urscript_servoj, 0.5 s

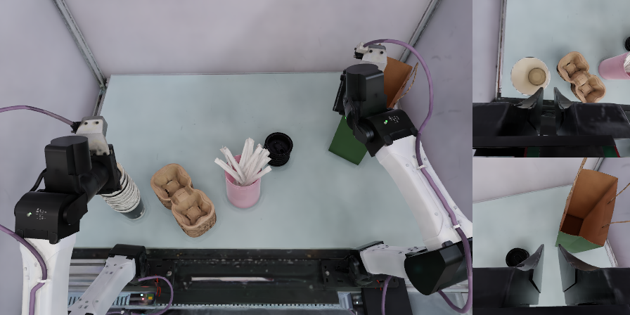R joints 19 73 79 -35 27 15, 368 -253 334, 89 -18 -42, -20 -98 -1, 24. L joints -5 44 75 -72 -7 -5, 169 309 310, 76 5 -65, 6 -100 0, 18. Camera -171 7 957, 50 3 -86, 1 -100 -3
servoj([0.3271, 1.2720, 1.3822, -0.6127, 0.4658, 0.2567]) # right
rq_move(184) # right
servoj([-0.0833, 0.7606, 1.3086, -1.2627, -0.1231, -0.0930]) # left
rq_move(201) # left

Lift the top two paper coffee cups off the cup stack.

servoj([0.3085, 1.2946, 1.3711, -0.5614, 0.5084, 0.2386]) # right
rq_move(182) # right
servoj([-0.0536, 0.7604, 1.2881, -1.2759, -0.0953, -0.0661]) # left
rq_move(200) # left
